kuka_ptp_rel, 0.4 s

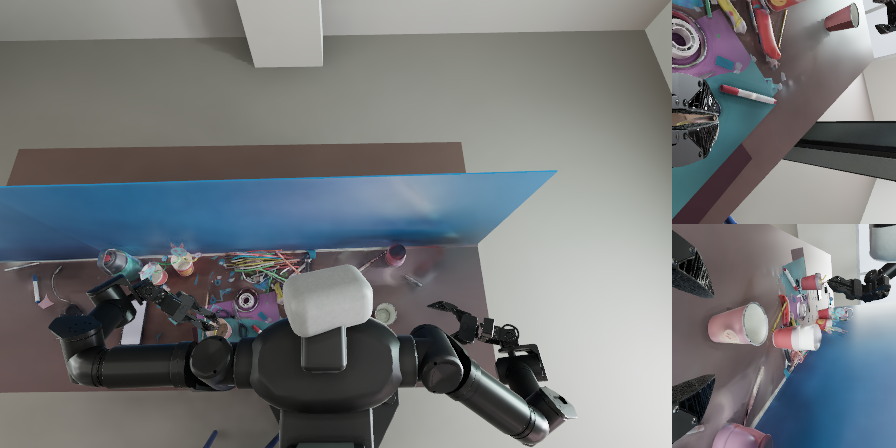R joints 51 -52 -6 -81 -38 -53 68, 138 -311 109, 30 90 -31, 95 -31 0, 77. L joints 97 88 48 -83 22 -61 -64, 122 373 127, -37 -67 -64, -87 49 -1, 5. Camera -16 -28 1380, 36 0 -93, -1 -100 -1

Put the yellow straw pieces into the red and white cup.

R: GRIP(77.1)
L: PTP_REL {A1 3.40, A2 6.61, A3 -2.80, A4 7.31, A5 -2.85, A6 -4.30, A7 9.41}
L: GRIP(18.7)
